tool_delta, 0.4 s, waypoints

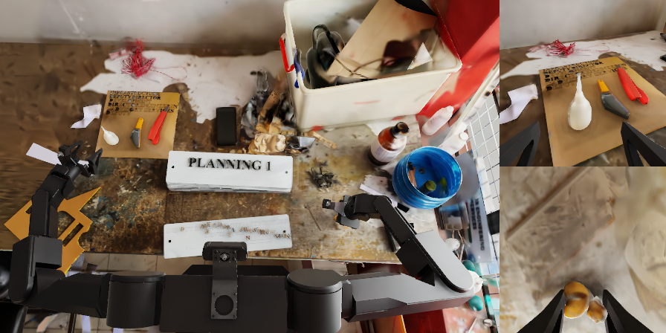R 332 1221 291, -20 98 4, 24 0 97, 33. L -534 1111 502, 36 25 90, 93 0 -37, 75. Camera 1234, 1 93 37, 100 -1 0

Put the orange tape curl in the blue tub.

R505501477500500501490 L500500500500500500501
